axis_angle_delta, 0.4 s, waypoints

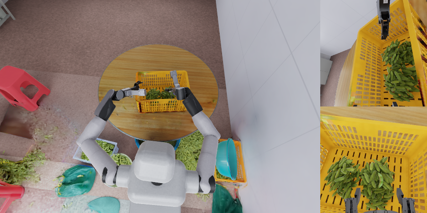R 687 -50 251, 65 19 -73, 28 -96 0, 70. L 648 180 279, 69 -49 -54, -68 -17 -72, 70. Camera -107 -1 1309, 51 2 -86, 9 -100 2

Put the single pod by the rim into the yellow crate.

done
